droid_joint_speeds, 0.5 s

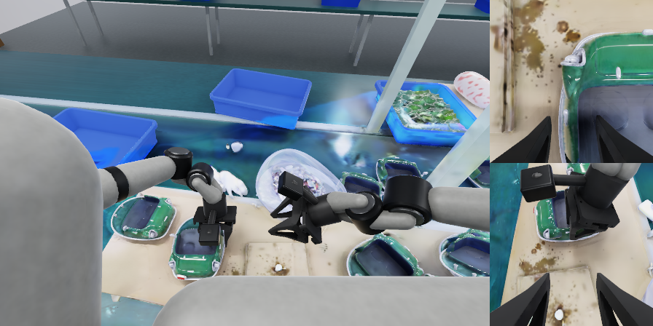R joints -37 69 -74 -132 30 14 -19, 333 -8 184, 11 78 -62, 98 -18 -5, 40. L joints -36 36 -57 -78 -34 -63 -78, 353 127 52, -43 -4 -90, 1 100 -4, 38. Torso joints 664. Base. Camera 62 58 651, 70 0 -72, 0 -100 0

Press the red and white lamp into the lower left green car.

[0.00, 0.00, 0.00, 0.00, 0.00, 0.00, 0.00, 0.53, -0.16, 0.06, -0.08, -0.04, 0.25, 0.02, -0.08, 0.58, 0.000, 0.000, 0.000, 0.000]
